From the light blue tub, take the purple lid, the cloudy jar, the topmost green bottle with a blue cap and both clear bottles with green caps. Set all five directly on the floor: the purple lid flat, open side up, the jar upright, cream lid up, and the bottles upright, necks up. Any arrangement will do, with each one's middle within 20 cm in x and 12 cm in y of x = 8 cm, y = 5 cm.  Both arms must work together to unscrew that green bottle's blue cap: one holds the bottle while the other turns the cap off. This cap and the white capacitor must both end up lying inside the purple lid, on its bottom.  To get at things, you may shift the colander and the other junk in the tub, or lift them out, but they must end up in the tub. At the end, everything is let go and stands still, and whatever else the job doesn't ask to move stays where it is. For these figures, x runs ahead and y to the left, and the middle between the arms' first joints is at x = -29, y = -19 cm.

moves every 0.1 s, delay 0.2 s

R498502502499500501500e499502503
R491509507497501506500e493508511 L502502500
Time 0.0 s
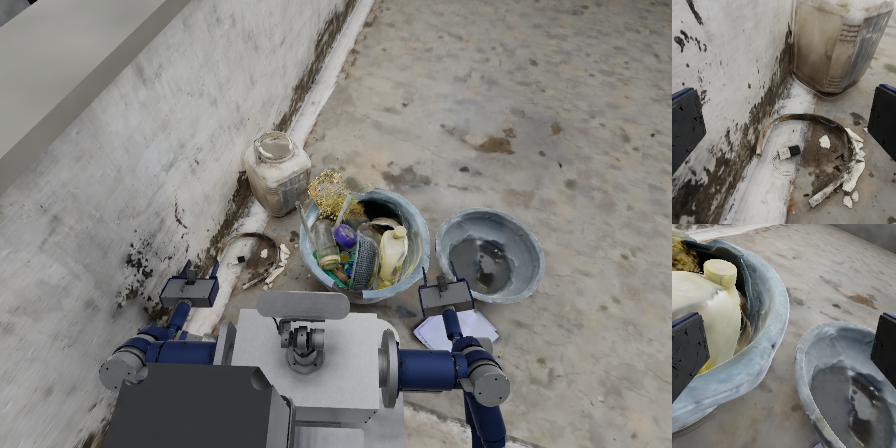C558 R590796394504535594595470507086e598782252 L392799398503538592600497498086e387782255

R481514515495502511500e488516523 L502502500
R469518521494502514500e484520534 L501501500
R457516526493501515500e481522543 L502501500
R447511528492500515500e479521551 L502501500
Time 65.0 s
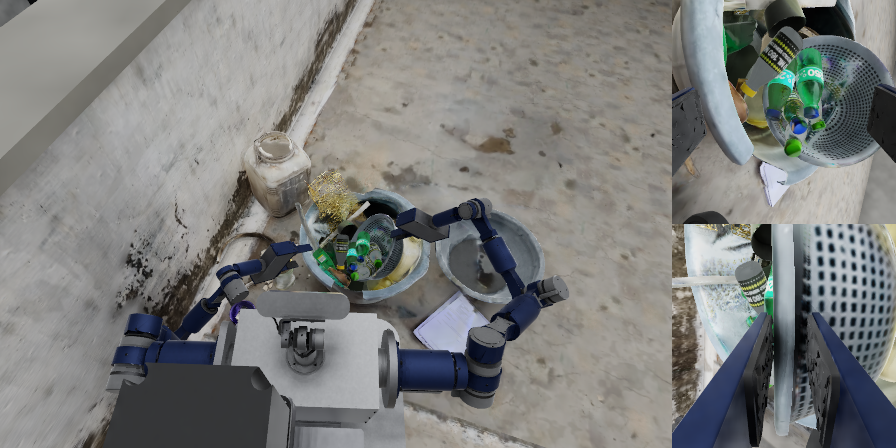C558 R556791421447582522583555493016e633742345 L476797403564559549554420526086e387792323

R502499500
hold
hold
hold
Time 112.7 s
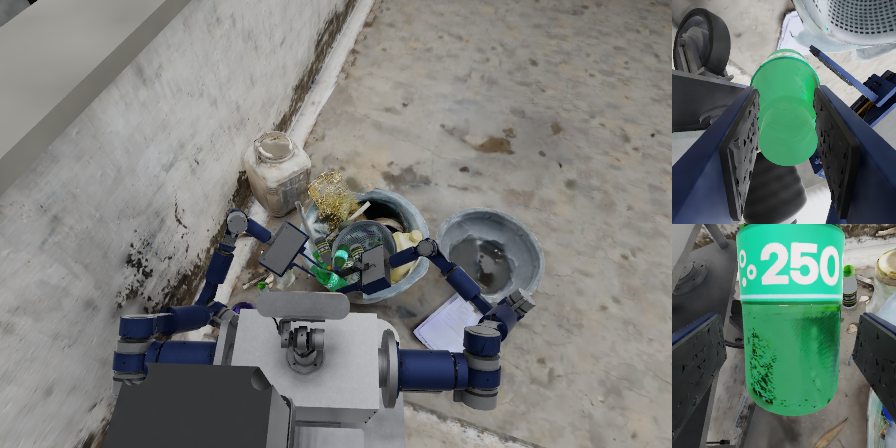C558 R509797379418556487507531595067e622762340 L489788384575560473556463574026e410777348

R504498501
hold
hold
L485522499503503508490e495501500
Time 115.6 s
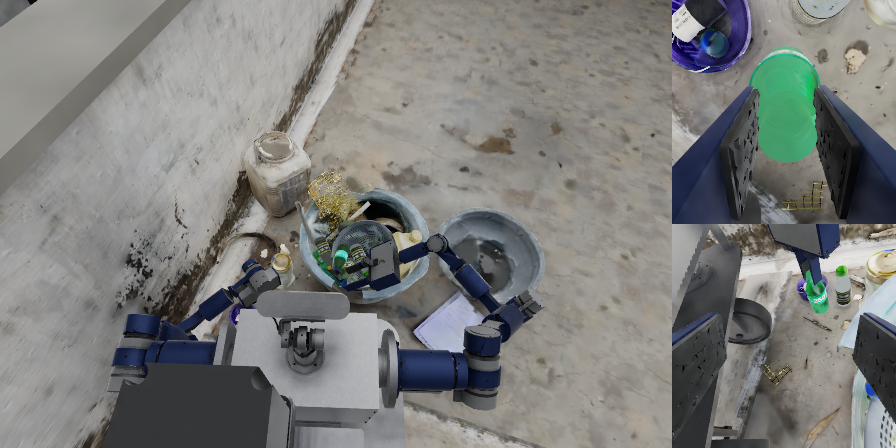C558 R513795381418556488507531595067e625760339 L437854383502600501579498562026e390790331

L499508501
L500504500
hold
L500500500500500500520
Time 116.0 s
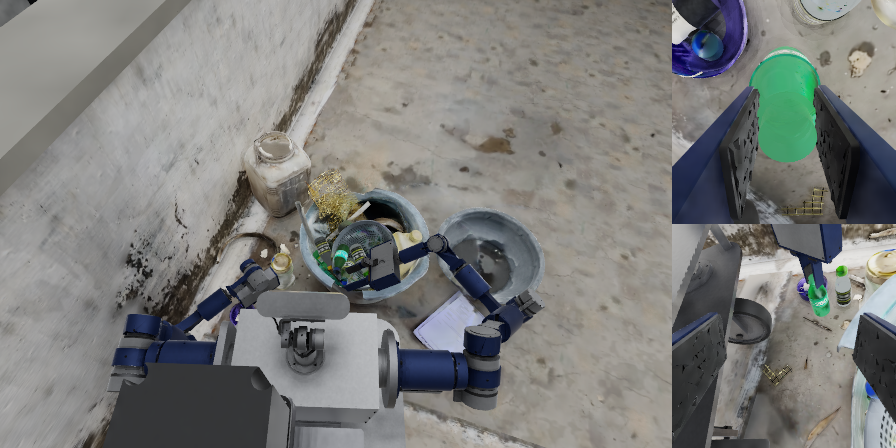C558 R513795381418556488507531595067e625760339 L436858384503600499579498562026e389790330

L500500500500500500520
L500500500500500500509
hold
hold
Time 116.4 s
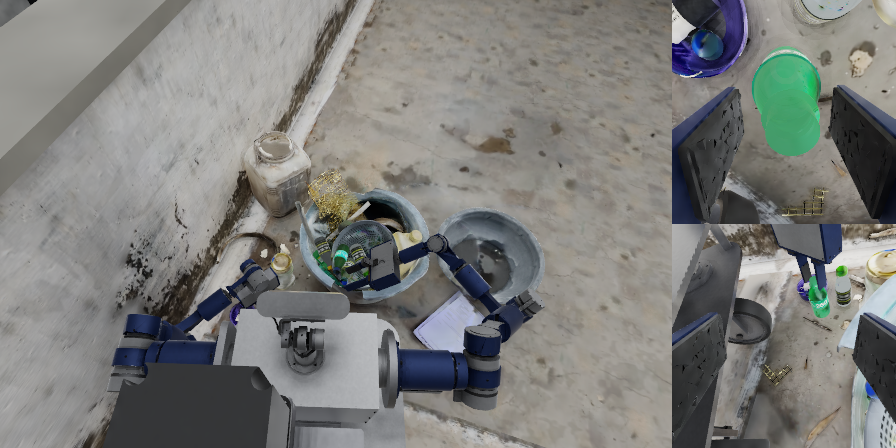C558 R513795381418556488507531595067e625760339 L436858384503600499579499562045e389789331

hold
L500478500
L499456500
L500470502
L500492501
hold
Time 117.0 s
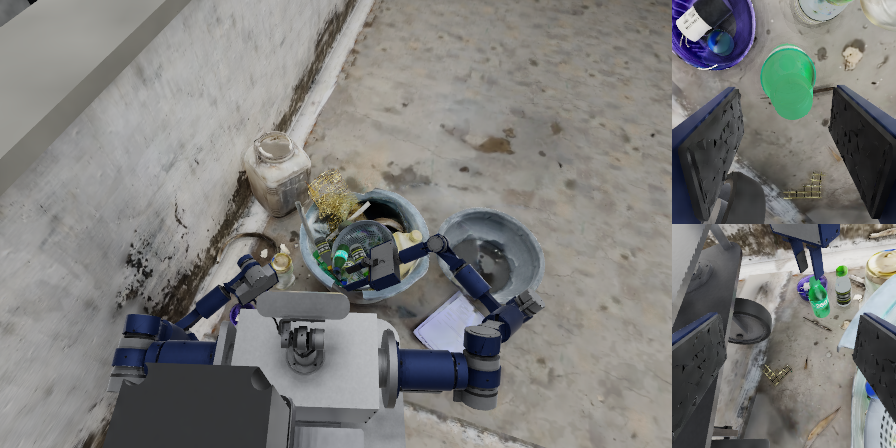C558 R513795381418556488507531595067e625760339 L436847384503600500579498562045e389789332

hold
R500502501501500498500e499499502
R499508502501500493500e495497507
R500514505501502487500e490494514
R502517510502504482500e487490518
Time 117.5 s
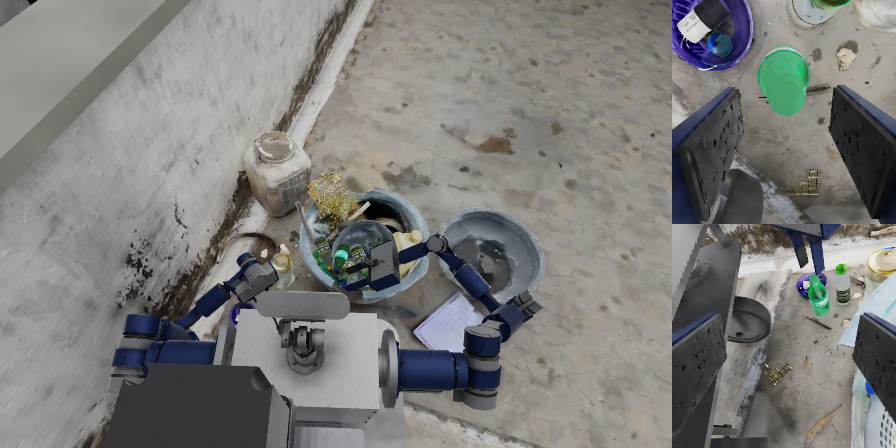C558 R513796381421560488509530595067e624759341 L436847384503600499579498562045e390789333

R505516517505506480500e485487521
R507512524507508480500e484486521
R508508527508509483500e485486519
R506503526508508487500e488488515
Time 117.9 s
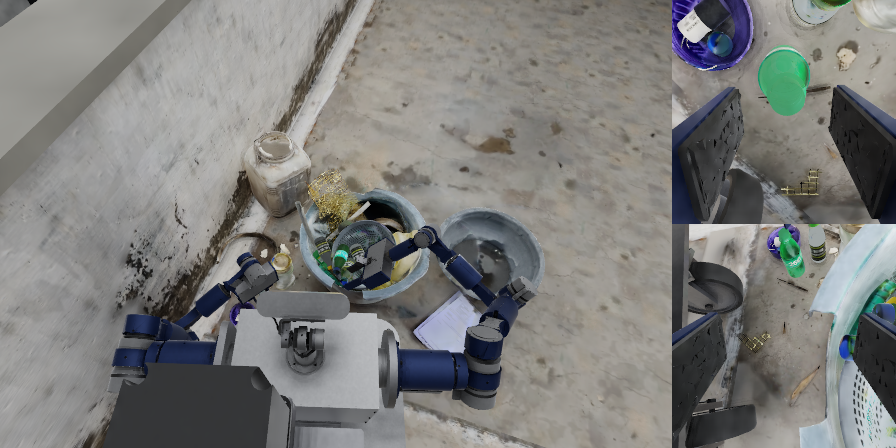C558 R516804389442582500528520594067e619754349 L436847384503600499579498562045e390789333

R504500517505506492500e492492510
R501499507502502497500e497496504
hold
hold
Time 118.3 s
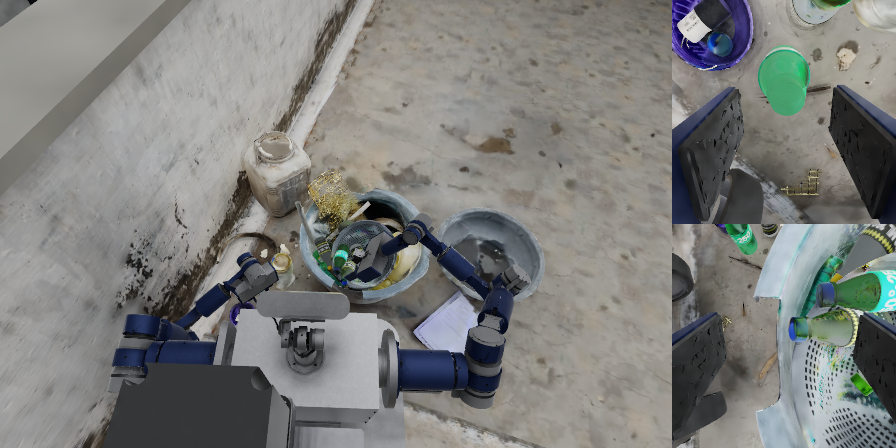C558 R517804394451587508536512593067e616751353 L436847384503600499579498562045e390789333

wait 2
R501502503500502499500e498500501
R501510511499507496500e492502503
R502519520498513493500e482504507
R503526527498518490500e475505509
